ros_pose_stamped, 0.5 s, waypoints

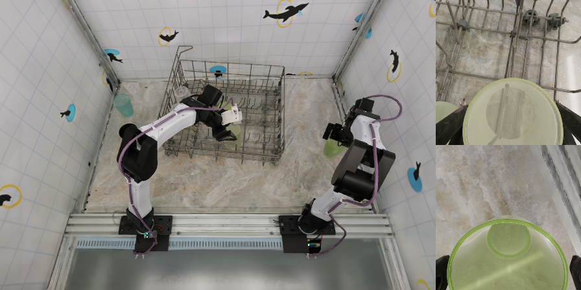R 314 -465 89, 24 -12 -96, -45 -89 0, 95. L 339 -36 138, 3 -65 -76, -100 -5 0, 65. Camera -177 -10 954, 49 4 -87, 1 -100 -4
right_pose: {position: {x: 0.3138, y: -0.4647, z: 0.0889}, orientation: {x: 0.963, y: -0.231, z: 0.133, w: 0.032}}
right_gripper: {position: 0.0953}
left_pose: {position: {x: 0.3390, y: -0.0361, z: 0.1381}, orientation: {x: 0.679, y: -0.645, z: 0.252, w: 0.242}}
left_gripper: {position: 0.0650}

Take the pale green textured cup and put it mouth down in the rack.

right_pose: {position: {x: 0.3128, y: -0.4619, z: 0.0829}, orientation: {x: 0.964, y: -0.230, z: 0.131, w: 0.028}}
right_gripper: {position: 0.0958}
left_pose: {position: {x: 0.3392, y: -0.0355, z: 0.1409}, orientation: {x: 0.676, y: -0.647, z: 0.258, w: 0.239}}
left_gripper: {position: 0.0241}
